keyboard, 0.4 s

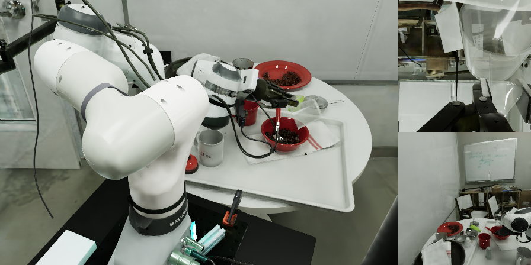R 302 626 960, 94 33 5, -5 1 100, 25. Camera 812, 0 62 79, 100 0 0

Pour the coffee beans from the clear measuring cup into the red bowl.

> x25
